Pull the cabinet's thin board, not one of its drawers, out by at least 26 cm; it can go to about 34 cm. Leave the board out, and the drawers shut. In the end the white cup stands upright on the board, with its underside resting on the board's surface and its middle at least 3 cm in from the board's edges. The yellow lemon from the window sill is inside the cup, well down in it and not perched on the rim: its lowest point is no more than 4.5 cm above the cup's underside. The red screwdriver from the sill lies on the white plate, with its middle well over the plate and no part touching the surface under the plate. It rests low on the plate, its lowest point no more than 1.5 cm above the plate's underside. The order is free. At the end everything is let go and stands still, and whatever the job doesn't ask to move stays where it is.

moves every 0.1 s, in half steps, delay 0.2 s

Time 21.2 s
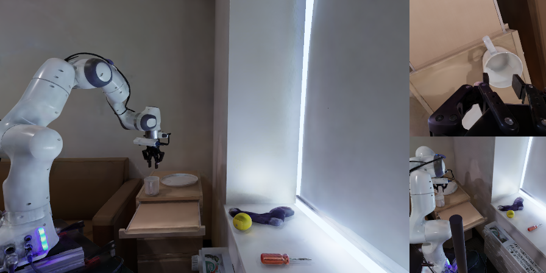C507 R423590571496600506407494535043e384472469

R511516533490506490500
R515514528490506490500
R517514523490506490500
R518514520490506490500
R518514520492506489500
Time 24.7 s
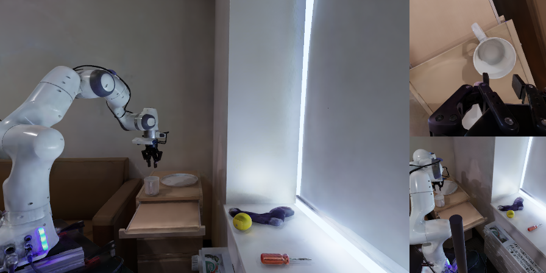C507 R420592581500600499408501540043e382481477

R480522504
R460544506
R454552507
R451570510
R459576513
R469578514
R483562516
R494556514
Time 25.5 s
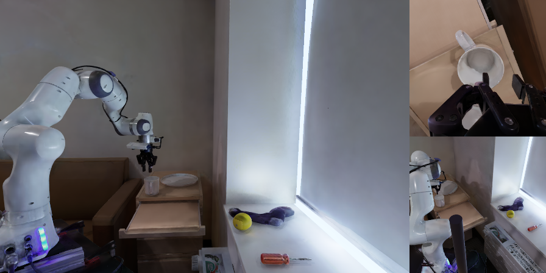C507 R411600580500600499408500540043e380482479

R503548514
R506546515
R506544515
R506540515
R506538515
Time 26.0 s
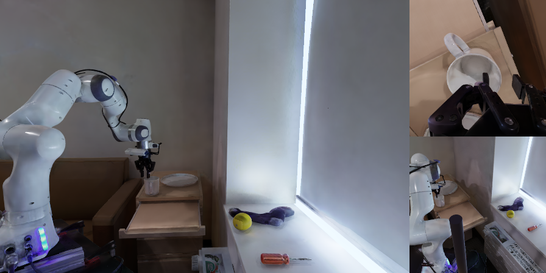C507 R409608580500600499408500540043e380485481

R504536516
R505534518
R505534518
R505528518
R505524518
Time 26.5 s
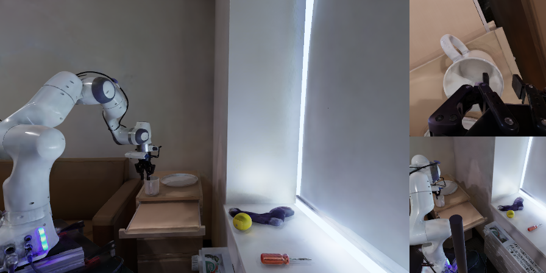C507 R409613580500600499408501540043e380487482

R506518520
R506516520
R506514520
R506514520
R505514518
R503512514
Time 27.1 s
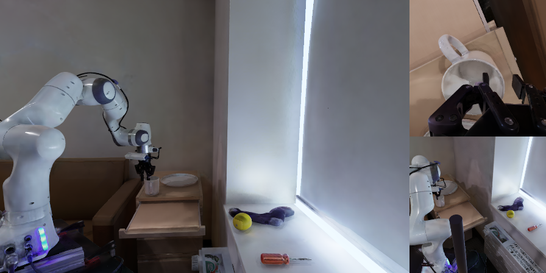C507 R409614580500600499408501540043e380488483

R503508510
R503502505
hold
R502496499
R500496496
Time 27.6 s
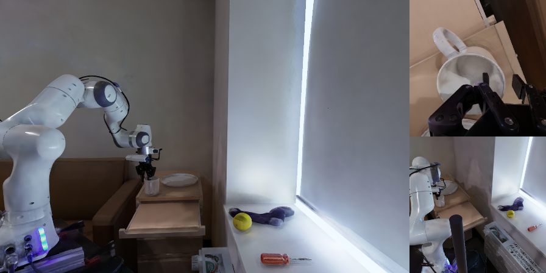C507 R410616582501600500408501540043e381490484

R499496494
R497498495
R497498495
R497498495
R499498494
R499498494
R499498494
R499498494498500501460
R499498494498500501460
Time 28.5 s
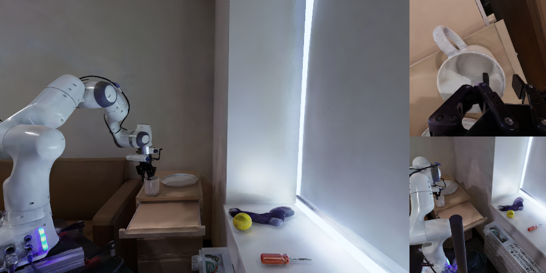C507 R410616583500600500408500540043e381491484

R499498494498500501460
R499498494498500501472
R498496496498500501487
R496498497501500502494
R495502498501498502494
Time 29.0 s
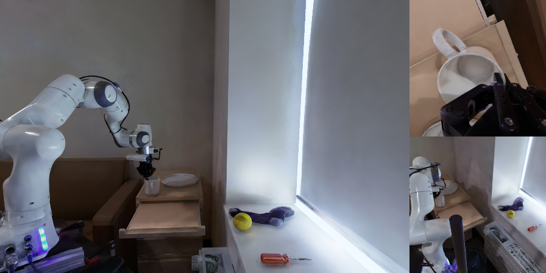C507 R410616582500600500409501540006e381490484

R495502498501498502494
R495502498
R495502498
R496502497
hold
R504460491501504502494
R512418484500510500494
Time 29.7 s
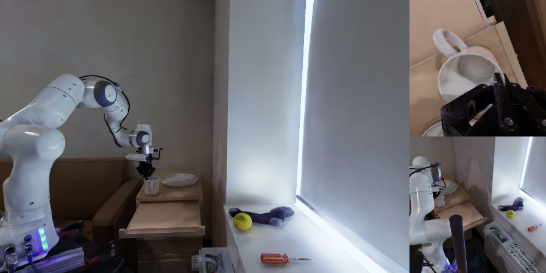C507 R410616582500600499408500540006e381489484

R529420462500514500494
R545428440500516500494
R556450422500516500494
R546468434500514500495
R547480436502512499495
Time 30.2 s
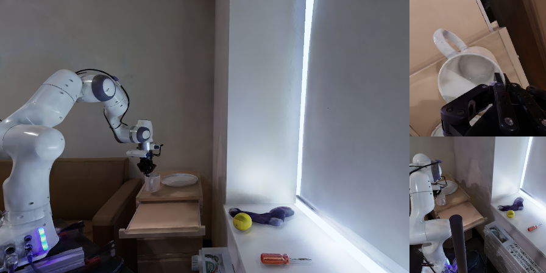C507 R413609577500600499410500543006e382484480

R547486440504512500495
R553486435506512499494
R544484451504510500495
R548480447504508500494
R550478446504510500495
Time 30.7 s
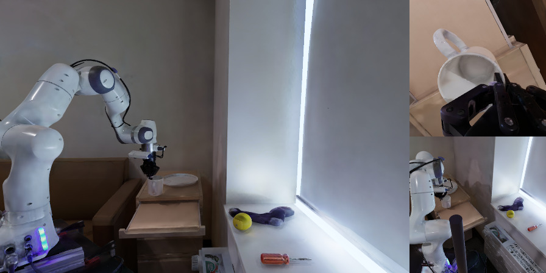C507 R421609562500600497413501549006e384477474

R556478440506510499495
R548478454506510499495
R550482450506510499495
R551486447506510499495
R556490440506512499495
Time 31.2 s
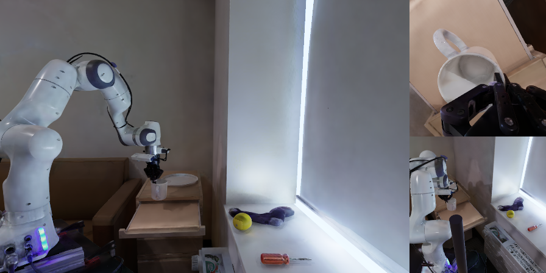C507 R429610550500600497415501553006e387473469

R547488456506510499495
R544506463506508499495
R538518473506506499495
R534528479506506499495
R535532485506506499495
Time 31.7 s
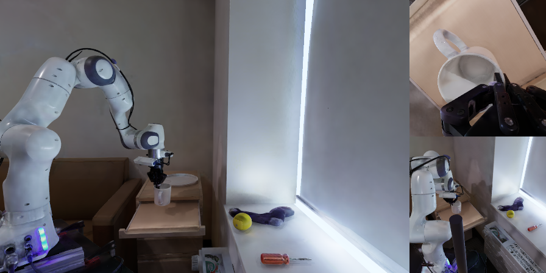C507 R436613539500600497418501557006e389471466

R535524497506506499495
R532524508506504499495
R527522517506504499495
R523520522
R521518523
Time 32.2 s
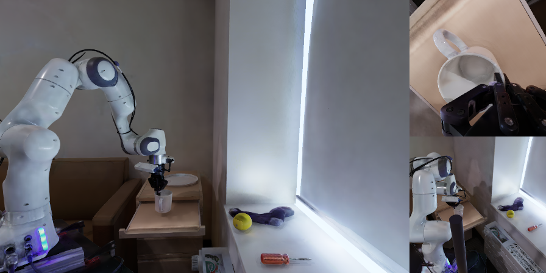C507 R438620533499600498419501558006e391473466

R522516524
R522510524
R523508526
R523506526
R524506528
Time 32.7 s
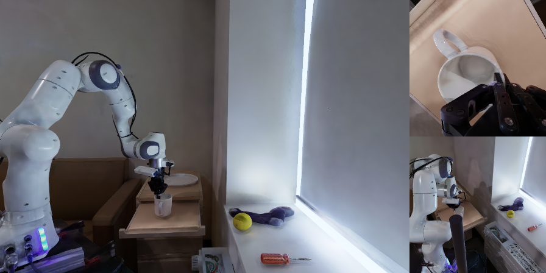C507 R438624532499600498419501559006e392475468

R524508528
R526506527
R526502527
R526502527
R526502527
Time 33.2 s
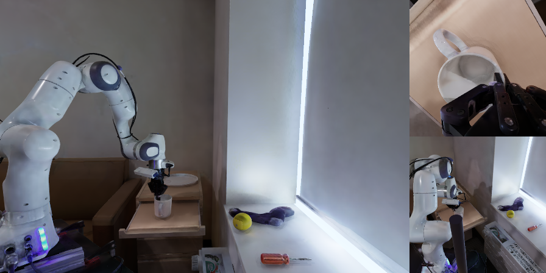C507 R438625532499600498419500559006e393476468

R526502527
R526502527
R522502524
R518502517
R510504510
R505504502
R501504497
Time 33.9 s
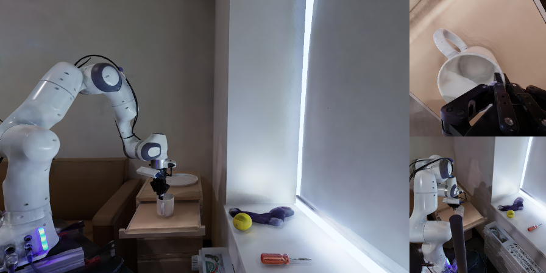C507 R441625536499600501420499560006e393477469

R499504494
R497504495
R497504495
R497504495
R497504495
R497504495
R497504495
R497504495
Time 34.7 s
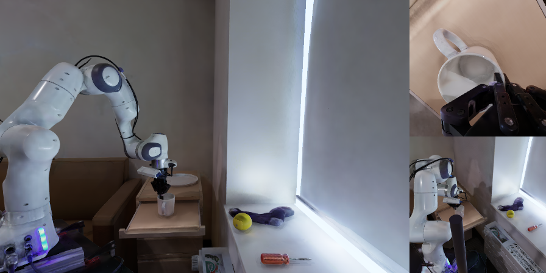C507 R441625536500600501420499560006e393477470

R497502495
R499502494
R499502494498500501528
R499502494498500501528
R499502494498500501528
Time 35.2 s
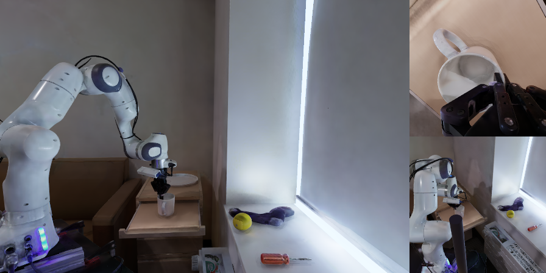C507 R441625536500600501420499559006e393477470

R499498498500500500518
R499488507500500500506
R498482513
R498482513
R499484510
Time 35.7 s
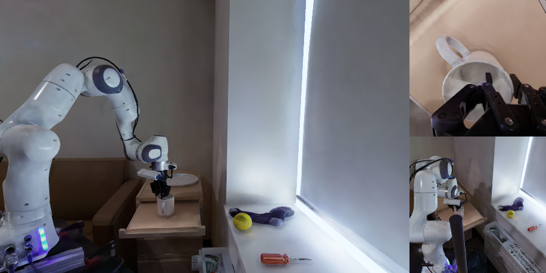C507 R441627534499600499420500560034e394478471

R497486504
R497490499
R496494497
R498498496
R498454496500500500500
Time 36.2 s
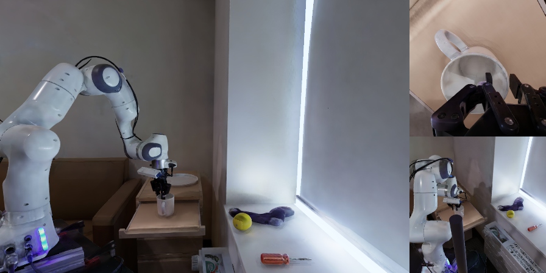C507 R441625536500600500419500559034e393477470

R498408496500498500500
R514368483
R530346468501494497500
R552380445501494497508
R565422426498492496508
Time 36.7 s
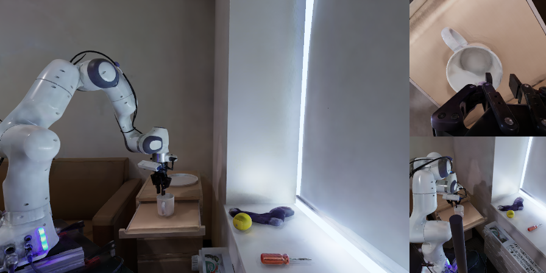C507 R442614537498600500420499559034e391473466

R573464417498492496508
R561494431496494497500
R562506437496494497505
R563506439496494497505
R572502436498492496505
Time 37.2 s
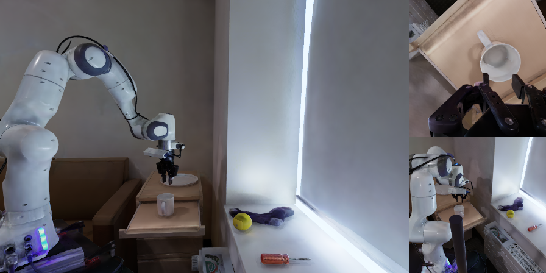C507 R454599526498600501419498558042e391464455

R562500446498494496500
R565498444498494496506
R567496443499494498506
R574494440499494498506
R565494451
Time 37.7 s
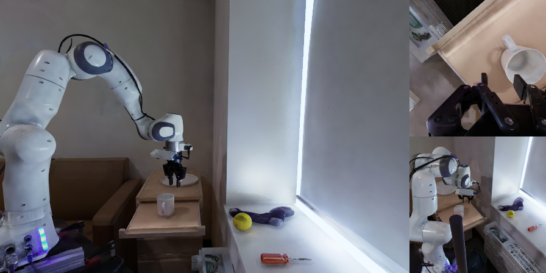C507 R465599516499600500418499557052e394464452

R568492450499496498505
R571492450499494498505
R578494447499494498505
R567496455
R570498453500496500505
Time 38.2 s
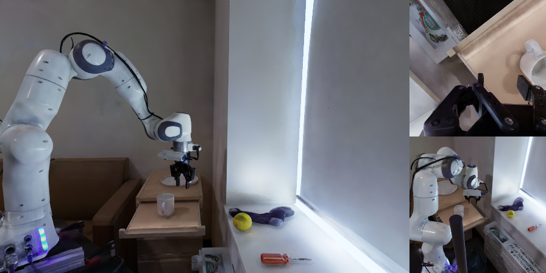C507 R475598507499600500417500555058e397464450

R575502453500496500505
R582502449500494500505
R571506459
R575510457500496500505
R579512457500496500505
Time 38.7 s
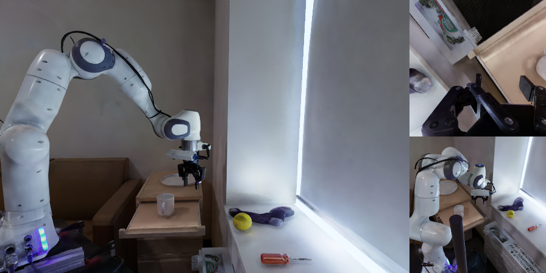C507 R486595497500600500416500554063e400464446

R586512453500496500505
R575514462
R579514457500498500506
R581514456500496500506
R589512450500496500506
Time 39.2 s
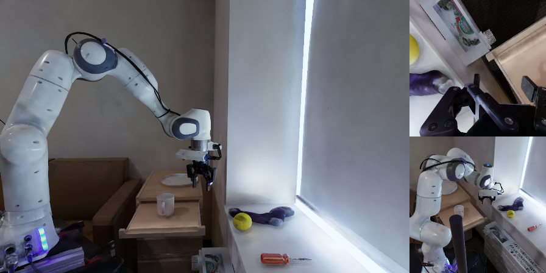C507 R497594487500600500415500553068e405466444

R576512459
R581514456500496500505
R583514455500496500505
R589512450500496500505
R577514458
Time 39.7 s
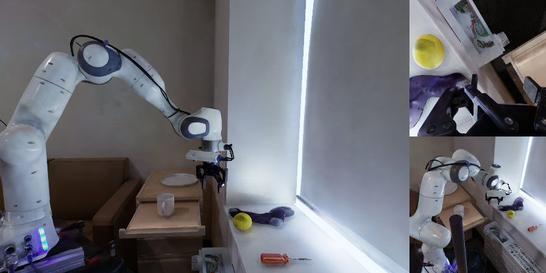C507 R508592478500600500414500552076e410469443

R580514455500496500505
R584514453500496500505
R589514450500496500505
R579516457
R574518460500496500505
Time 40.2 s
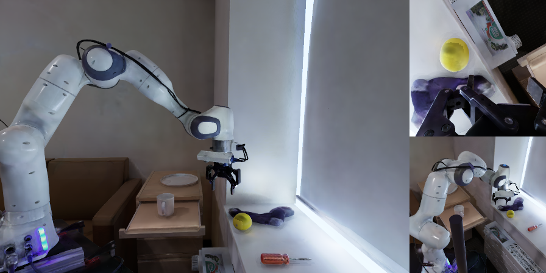C507 R520591469500600500414500551084e415473441

R567518468500496500505
R560518472500496500505
R556516477
R549518481
R543518483
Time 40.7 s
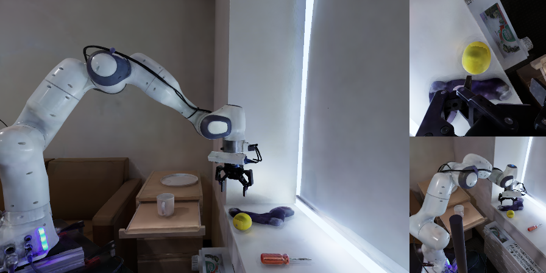C507 R529590462500600500413500550090e421477439

R540518485
R537518485
R537518485
R536518483
R532520487
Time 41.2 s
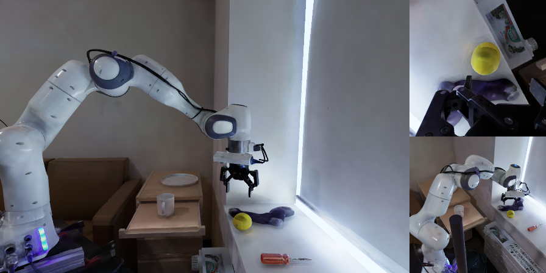C507 R534590459500600500413500549090e423480438

R527520490
R522520495
R520520496
R519520497
R519518497
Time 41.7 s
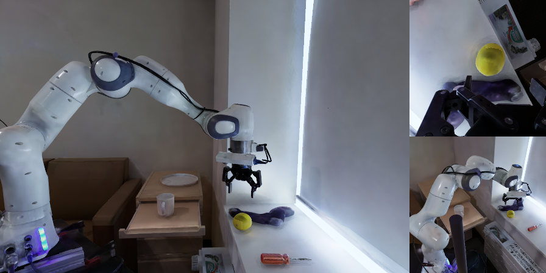C507 R535590457500600500413500549090e425481438

R517518498
R514514497
R508508498
hold
R499494503
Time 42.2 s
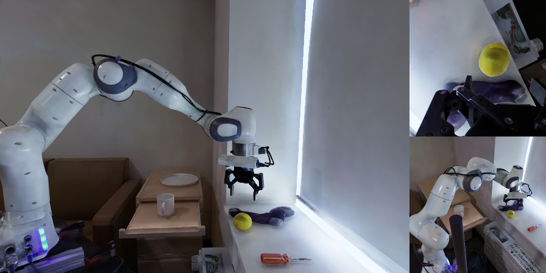C507 R537593457500600500413500549090e426483438

R496492502
R496494502
R494496501
R494498501
R494498501
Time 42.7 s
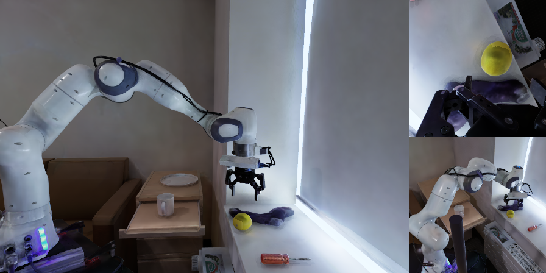C507 R538593457500600500413500549090e427484438

R494498501
R494498501
R494498501
R492514498501516502500
R490530494500534500500
R491544491500548500500
R494556489497554499500
R503564489496542497500
R510568493495526496500
R513566495495514496500
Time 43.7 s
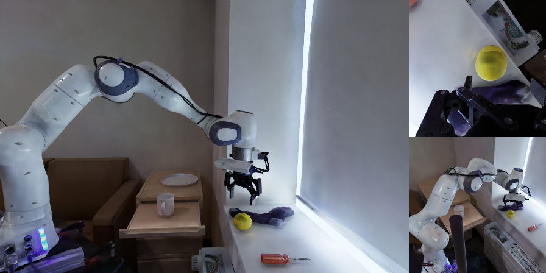C507 R535597457497600502424497565090e427485438

R515558494497508495500
R516548496497506495500
R516538496496506493500
R516532496496506493500
R514530497497506495500
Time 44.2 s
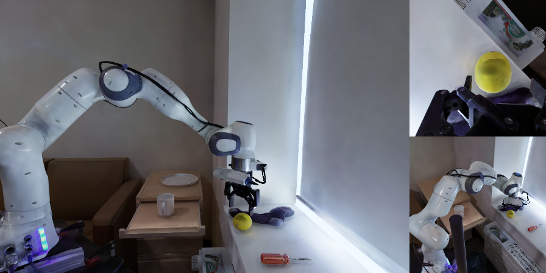C507 R535606456497600501429497570090e429489440

R514532497497504495500
R514532497497504495500
R515528499497504495500
R515524499497504495500
R515518499497504495500
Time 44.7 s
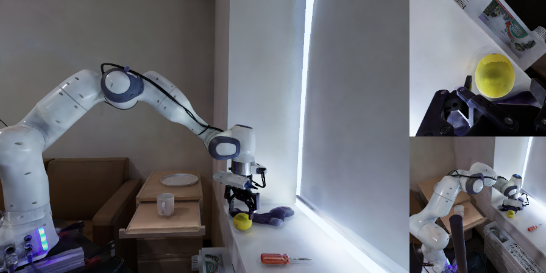C507 R535610456497600501429497571090e430490440

R516514500497504495500
R516512500497504495500
R516512500497504495500
R513512500497504495500
R511510499
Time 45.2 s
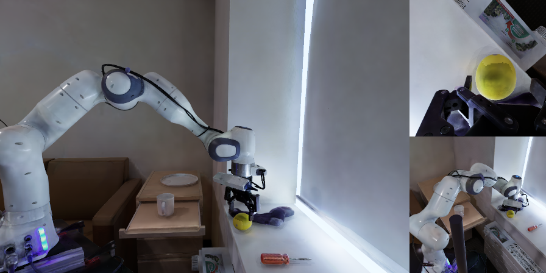C507 R535611456498600501430498572090e430491440

R508506498
R505500497
R504498498
R502496499
hold
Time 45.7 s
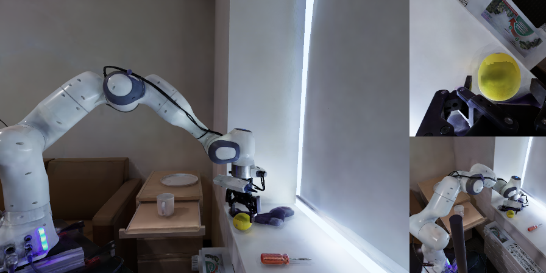C507 R536612456500600500431500572090e431492441

hold
hold
hold
R497500499501500502460
R497500499501500502460
R497500499501500502460
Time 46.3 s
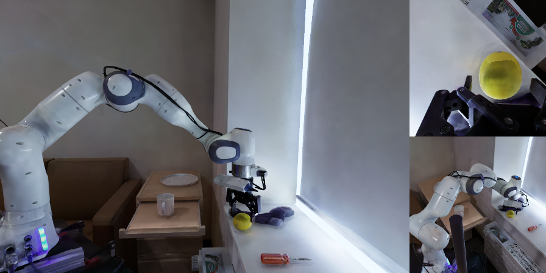C507 R537612456500600500431500572090e431492441

R497500499501500502460
R497500499501498502460
R497500499501498502460
R497500499501498502460
R497500499501498502460
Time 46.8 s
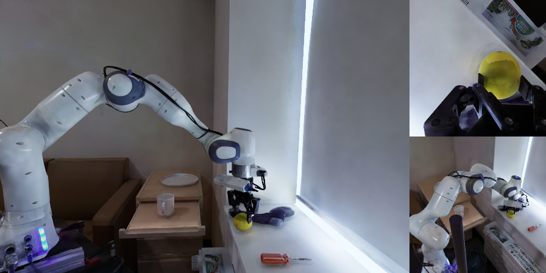C507 R537612456500600500431500572057e431492441

hold
hold
hold
hold
hold
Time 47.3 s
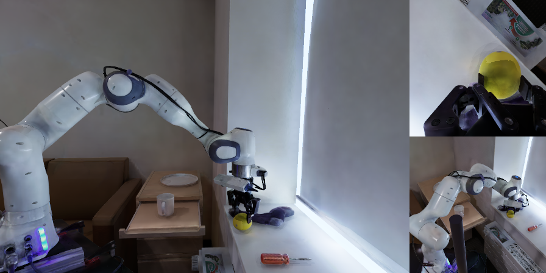C507 R537612456500600500431500572057e431492441

hold
hold
hold
hold
R499452503
